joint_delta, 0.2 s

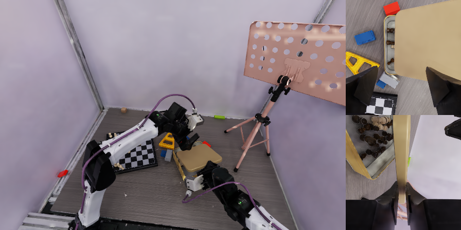R joints 39 51 25 -4 13 -84, 279 -171 153, 80 36 -48, 43 21 88, 13. L joints -40 118 114 -45 15 16, 376 -61 194, 31 -62 -73, -89 -46 2, 85. Camera -89 -22 828, 71 5 -71, 9 -100 3

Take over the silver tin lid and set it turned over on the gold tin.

R475554530575469479487 L501497499499500499501
